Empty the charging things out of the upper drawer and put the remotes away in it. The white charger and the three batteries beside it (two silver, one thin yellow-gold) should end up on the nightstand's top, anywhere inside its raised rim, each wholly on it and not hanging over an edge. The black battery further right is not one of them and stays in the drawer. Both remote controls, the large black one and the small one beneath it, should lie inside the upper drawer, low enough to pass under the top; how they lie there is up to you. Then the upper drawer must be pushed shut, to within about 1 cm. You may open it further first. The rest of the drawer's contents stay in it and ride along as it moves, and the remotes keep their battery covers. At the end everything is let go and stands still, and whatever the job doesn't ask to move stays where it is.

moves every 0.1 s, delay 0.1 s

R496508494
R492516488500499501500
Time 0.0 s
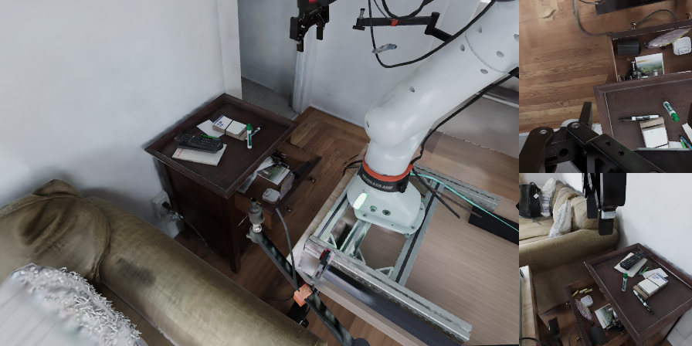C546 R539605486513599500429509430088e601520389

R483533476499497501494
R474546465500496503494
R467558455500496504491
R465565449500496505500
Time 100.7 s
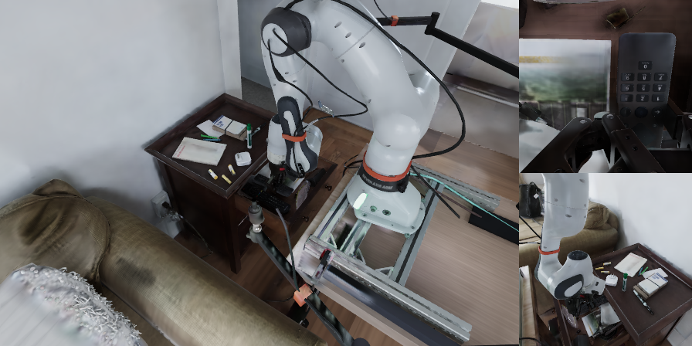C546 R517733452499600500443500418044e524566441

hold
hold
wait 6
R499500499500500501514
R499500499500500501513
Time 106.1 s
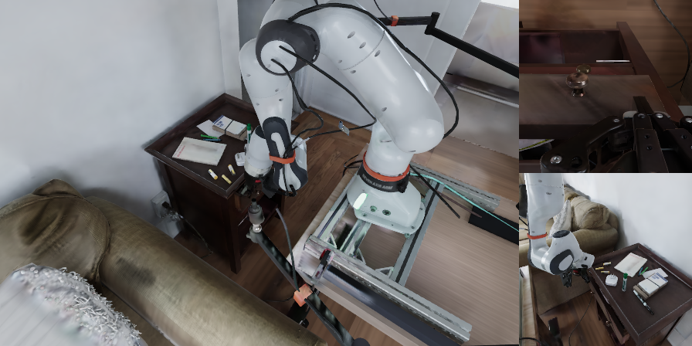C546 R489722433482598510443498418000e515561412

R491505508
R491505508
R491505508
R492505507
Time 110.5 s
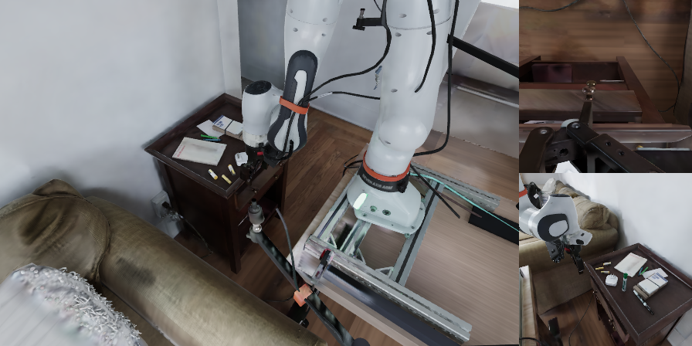C546 R498691427499600500443499418088e550528415

hold
hold
hold
hold
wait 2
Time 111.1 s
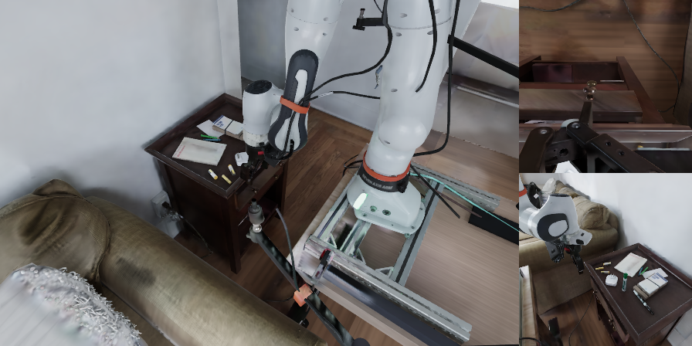C546 R498691427499600500443499418088e551528415

hold
hold
hold
hold
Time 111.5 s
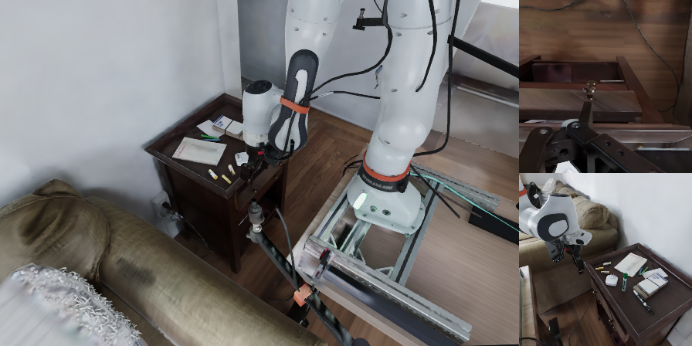C546 R498691427499600500443499418088e551528415

hold
hold
hold
hold
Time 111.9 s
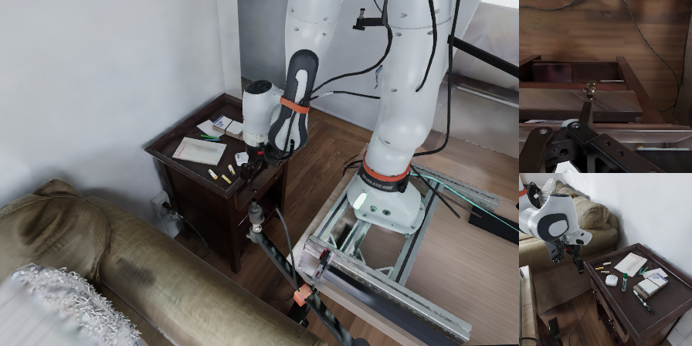C546 R498691427499600500443499418088e551528415

done
